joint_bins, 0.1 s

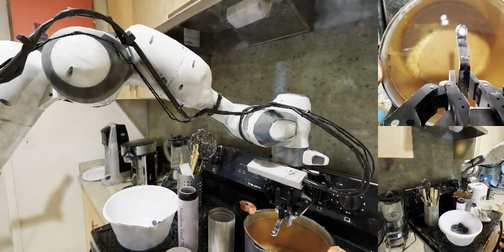R joints -13 35 -9 -84 6 119 -21, 675 -236 177, -1 -3 -100, 6 100 -3, 13. Camera 141 -452 509, 64 76 -13, 76 -65 -1

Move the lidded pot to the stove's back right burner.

129 128 128 128 127 129 129 1
